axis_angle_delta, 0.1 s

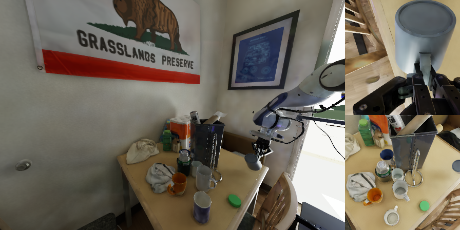R 427 -366 120, 8 25 -96, 95 -30 0, 13. Camera 255 565 571, 77 -60 -21, -61 -79 2

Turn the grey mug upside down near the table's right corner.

position: 0.9 -5.5 -2.3; rotation: 0.89 -0.34 -0.28 14.1; gripper: 0.0
